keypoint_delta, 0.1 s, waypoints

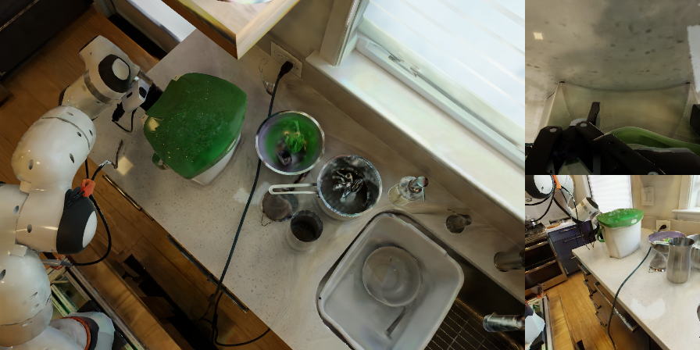R -226 1091 489, 59 73 -34, 52 -2 85, 83. Camera 1130, 0 95 30, 100 0 0

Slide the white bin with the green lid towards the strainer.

R501497486498505507492506500
